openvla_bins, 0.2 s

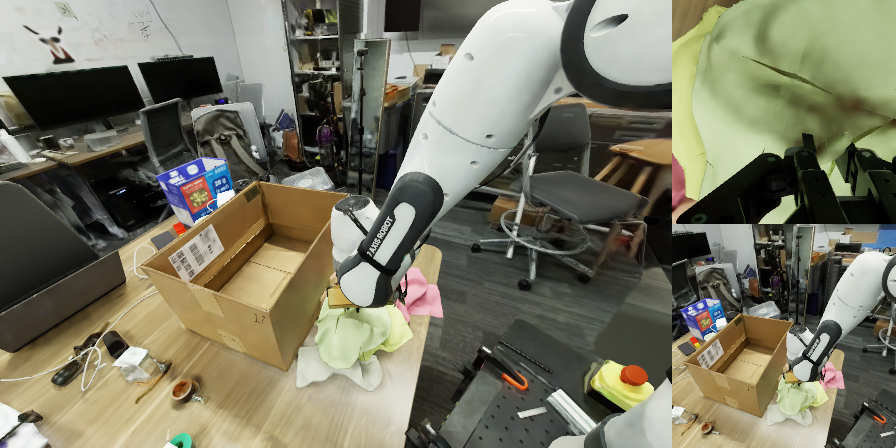R 46 232 700, 5 80 60, -100 6 1, 16. Camera 680, -5 -80 -60

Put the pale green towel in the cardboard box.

128 128 128 128 128 128 0
